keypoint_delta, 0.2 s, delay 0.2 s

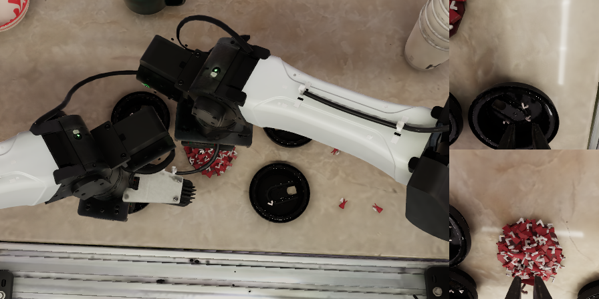R -10 808 223, -9 100 1, 99 9 -7, 13. L -135 822 146, 6 100 3, -14 4 -99, 18. Camera 860, 1 97 24, 100 -1 0

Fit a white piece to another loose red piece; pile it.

R501514498526504498518499498 L500500500500500496501500505
